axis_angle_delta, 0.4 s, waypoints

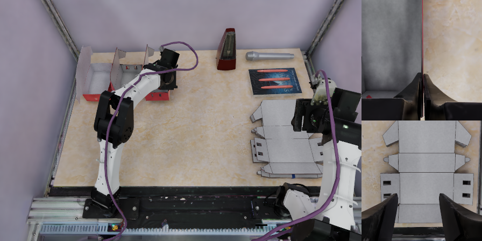R 239 -357 230, 70 -1 -71, 0 -100 0, 57. L 502 106 80, 59 -2 -81, -4 -100 0, 2. Camera -165 19 969, 49 3 -87, 0 -100 -4

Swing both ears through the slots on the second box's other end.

right position: 0.0 0.1 0.0; rotation: 0.20 -0.58 0.79 0.5; gripper: 5.7
left position: 1.8 1.1 -0.1; rotation: -0.20 -0.89 0.40 3.7; gripper: 0.0
